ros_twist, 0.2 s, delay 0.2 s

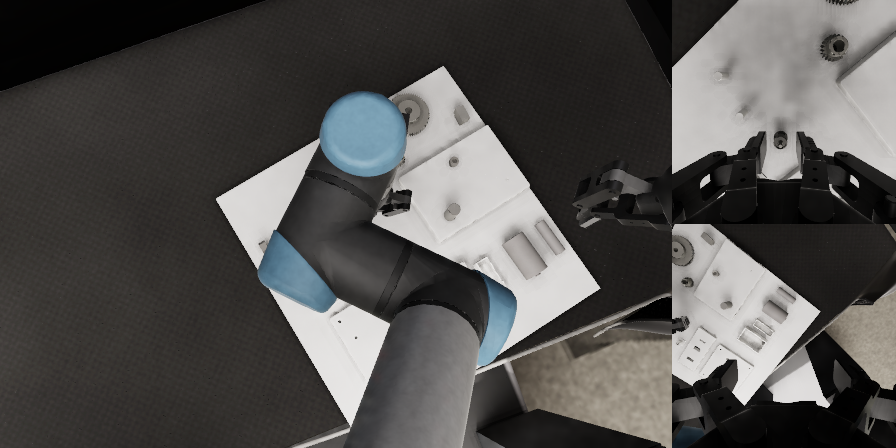R 328 -244 299, -2 1 -100, -64 -76 0, 85. L 487 -42 41, 0 -1 -100, -47 -88 0, 28. Camera 317 44 833, 19 -7 -98, -32 -95 0

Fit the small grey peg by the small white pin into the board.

right_twist: {linear: {x: 0.000, y: 0.000, z: 0.000}, angular: {x: 0.00, y: 0.00, z: 0.00}}
right_gripper: {position: 0.085}
left_twist: {linear: {x: 0.001, y: -0.001, z: -0.009}, angular: {x: 0.00, y: 0.00, z: 0.00}}
left_gripper: {position: 0.028}
